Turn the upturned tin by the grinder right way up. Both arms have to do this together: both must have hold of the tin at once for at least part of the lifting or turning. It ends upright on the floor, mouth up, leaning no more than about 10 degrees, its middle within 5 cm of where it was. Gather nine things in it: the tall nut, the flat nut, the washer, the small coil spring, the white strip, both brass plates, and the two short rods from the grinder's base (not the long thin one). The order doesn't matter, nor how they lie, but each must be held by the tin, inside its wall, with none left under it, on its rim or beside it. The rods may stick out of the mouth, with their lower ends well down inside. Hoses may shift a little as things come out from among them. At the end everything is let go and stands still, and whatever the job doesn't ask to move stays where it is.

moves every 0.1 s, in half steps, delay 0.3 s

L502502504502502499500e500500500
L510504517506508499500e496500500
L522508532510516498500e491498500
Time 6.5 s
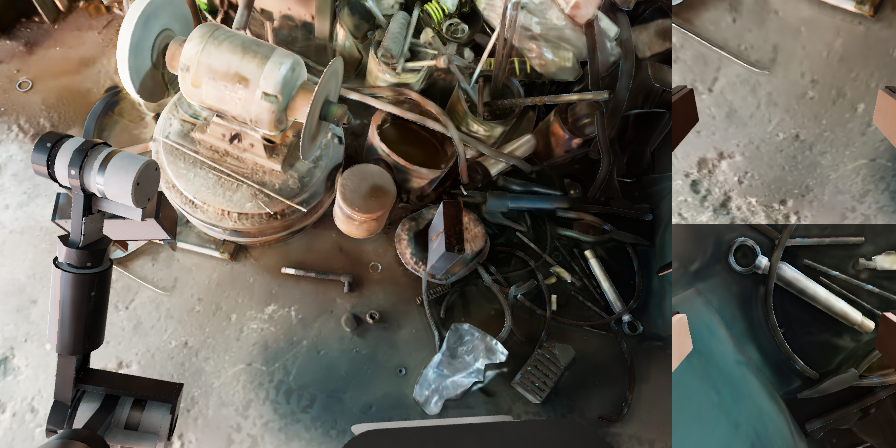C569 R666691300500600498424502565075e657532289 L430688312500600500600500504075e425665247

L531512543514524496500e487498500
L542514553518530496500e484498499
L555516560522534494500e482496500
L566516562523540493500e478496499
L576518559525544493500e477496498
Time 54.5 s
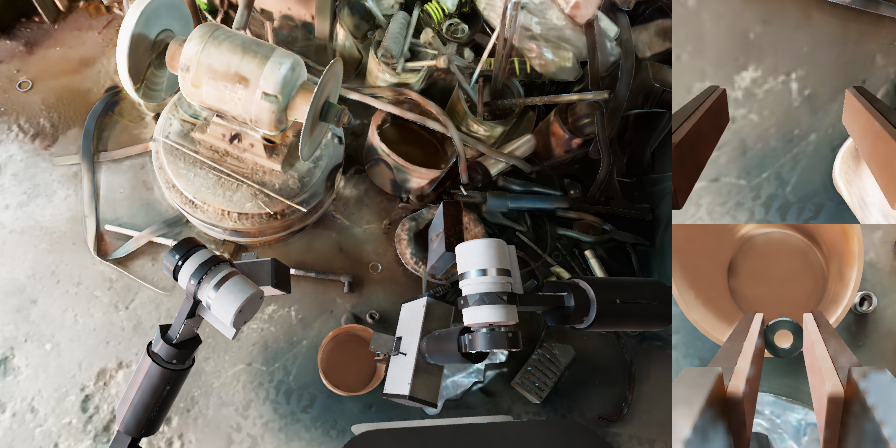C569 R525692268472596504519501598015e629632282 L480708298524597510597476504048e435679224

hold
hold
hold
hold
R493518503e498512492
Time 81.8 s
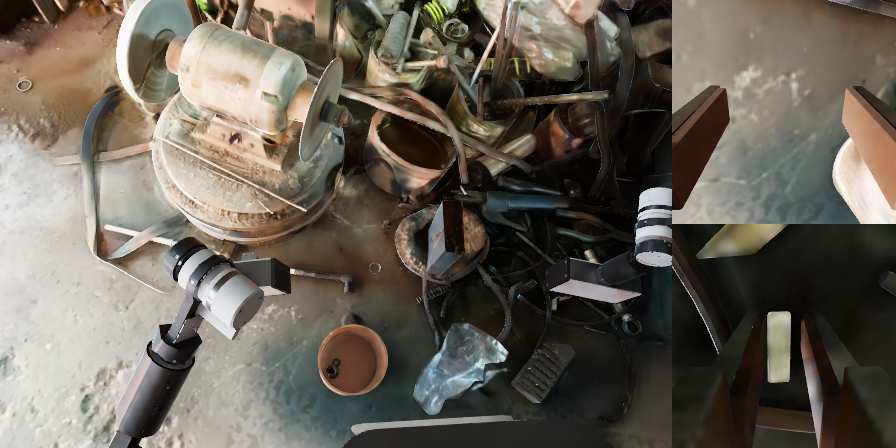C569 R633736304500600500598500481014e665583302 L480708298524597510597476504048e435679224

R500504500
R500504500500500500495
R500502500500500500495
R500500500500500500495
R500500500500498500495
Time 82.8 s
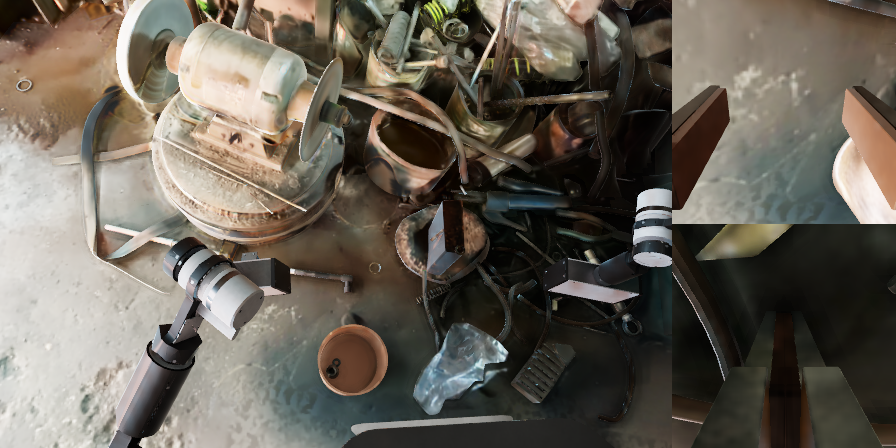C569 R632737304499600500598501482000e665584302 L480708298524597510597476504048e435679224

R500476500
R500472500
R500472500
R499484503
R499496503
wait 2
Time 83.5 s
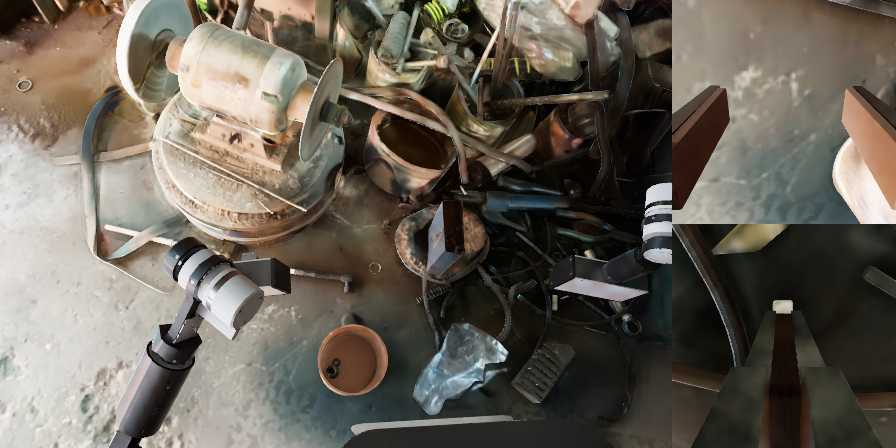C569 R633731304500600500598500482000e666579302 L480708298524597510597476504048e435679224

R498490496500502500516
R497480493500504500516
R497476493500506500506
R497476493
R497478493500504500500
R497478493500506500500
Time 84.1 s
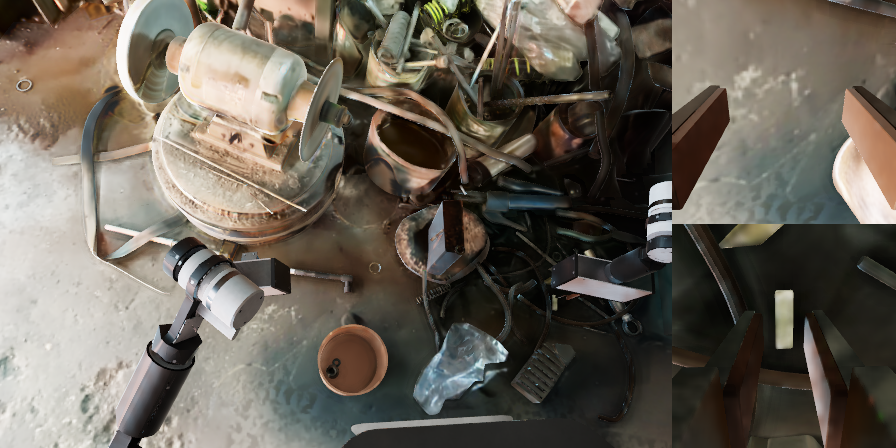C569 R632728302500600500598500479017e665575302 L480708298524597510597476504048e435679224

R496476491500506500500
R496476491500506500500
R498486496
hold
hold
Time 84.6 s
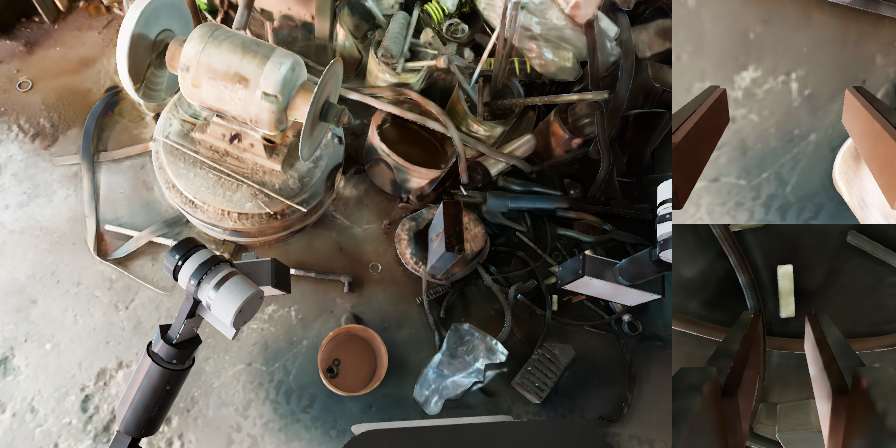C569 R631722300500600500597500474017e664570301 L480708298524597510597476504048e435679224

hold
R502512504500498500500
R503524507500494500500
R504516503
R504516503
R504522509500496500500
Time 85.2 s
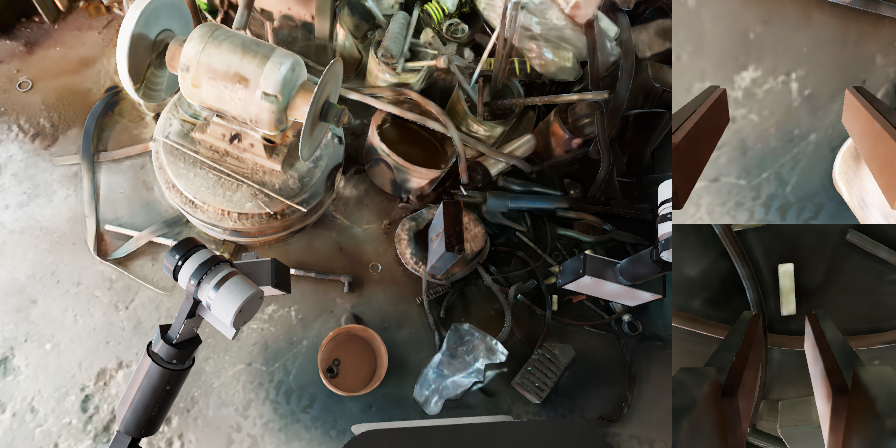C569 R632724301500600500597500476017e664570301 L480708298524597510597476504048e435679224

R503514505
R502516504500498500500
R503524507500496500500
R504516503
R502514504500496500500
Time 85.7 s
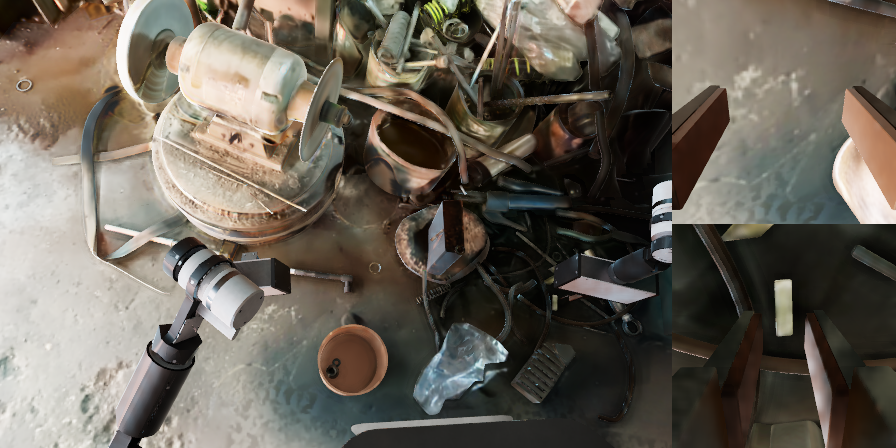C569 R632728302500600500598500478017e665575302 L480708298524597510597476504048e435679224

R503520505
R503516501
R501514502
R501518502
R500514500
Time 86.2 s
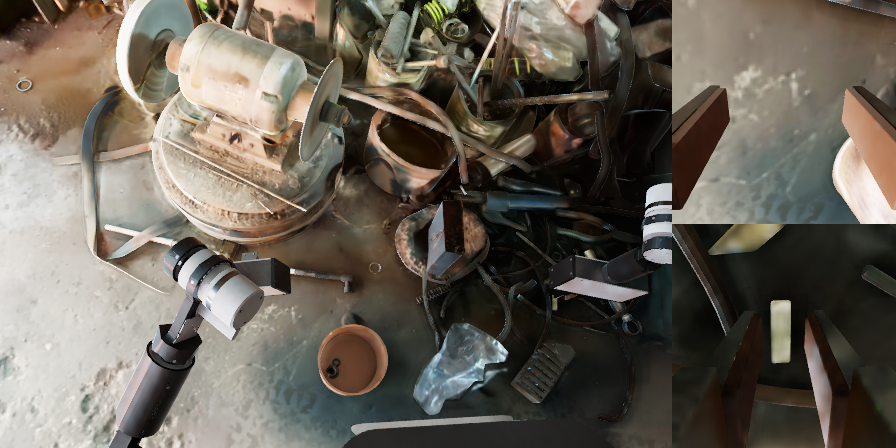C569 R633732303500600500598500481017e666580302 L480708298524597510597476504048e435679224

R499508498
R500506500
R500504500
hold
hold
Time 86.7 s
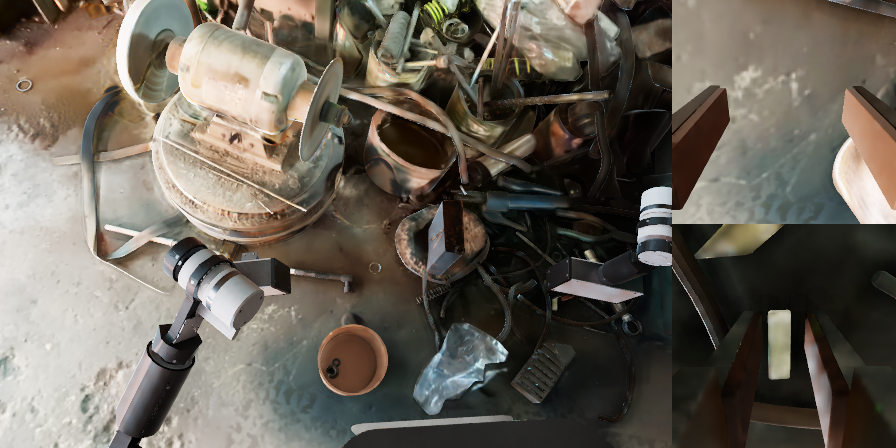C569 R633736304500600500598500481017e666583302 L480708298524597510597476504048e435679224

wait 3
R500502500
R500504500
R500504500
R500506500
R500506500
R500504500
R500502500500498500495
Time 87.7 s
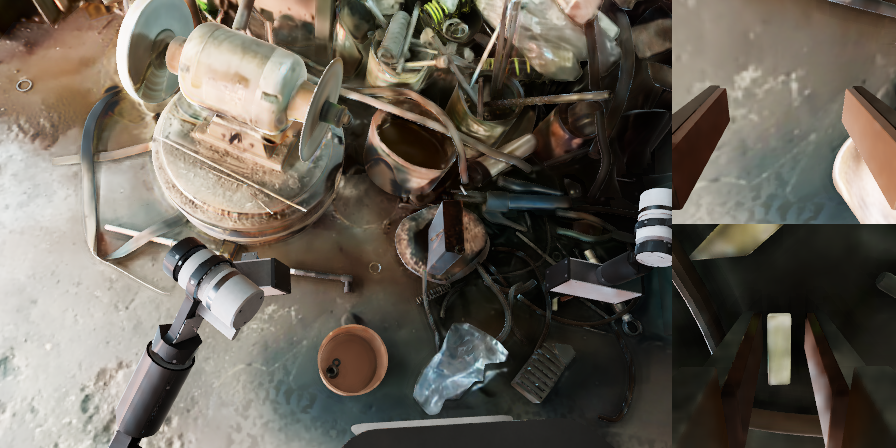C569 R633737304500600500598500481017e666584302 L480708298524597510597476504048e435679224

R500502500500498500495
R500500500500500500494
R500500500500500500495
R500500500500500500495
R500500500500500500495
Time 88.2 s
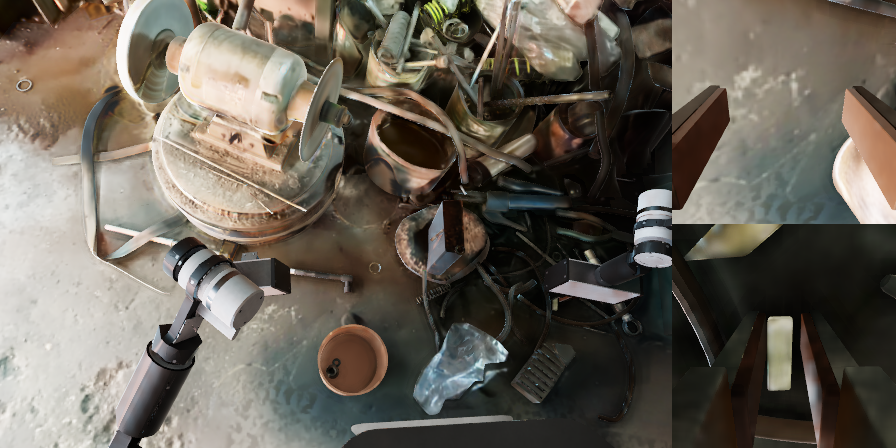C569 R633738304500600500598500482012e666585302 L480708298524597510597476504048e435679224

R500500500500500500495
R500500500500500500495
R500500500500500500495
R500488500500500500506
R500476500
R501474502
R501472502
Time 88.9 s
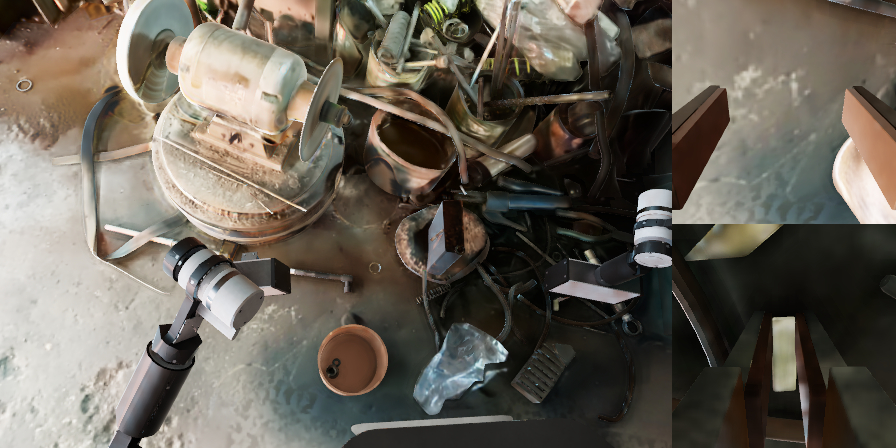C569 R633737304500600500598500482009e666583302 L480708298524597510597476504048e435679224

R498484501
hold
hold
hold
R487490491498494501500e500496500
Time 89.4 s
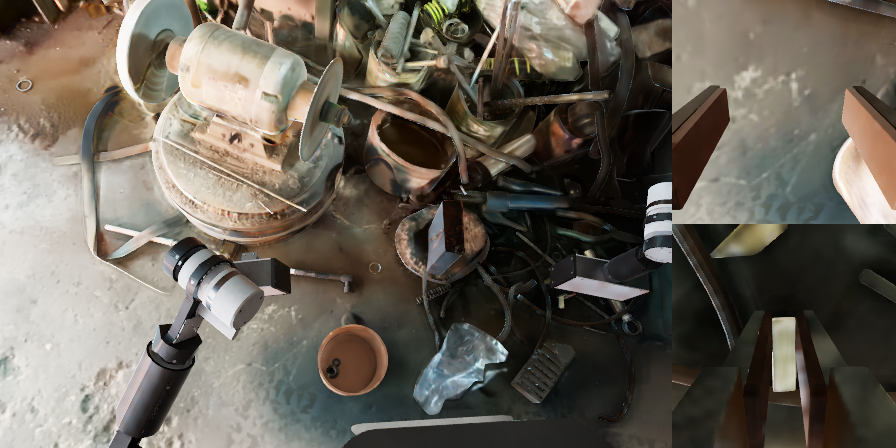C569 R633732304500600500598500482009e666578302 L480708298524597510597476504048e435679224

R450462473497476504500e504484498
R408428459501454506500e507472497
R384400464507442510500e508462494
R382386480512442512500e508460494
R402396493516452510500e506466495
R436432501514470507500e503478496
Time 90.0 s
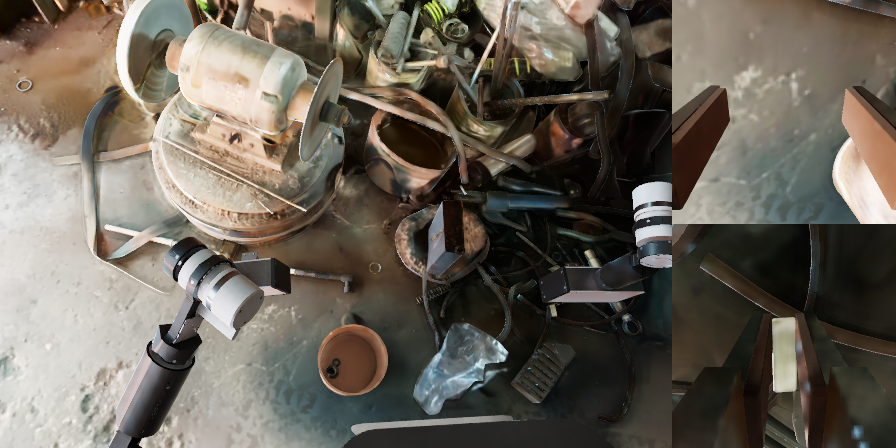C569 R616717296496600500599504513009e667574301 L480708298524597510597476504048e435679224

R476474500505488502500e499492498
R496496500
hold
hold
hold
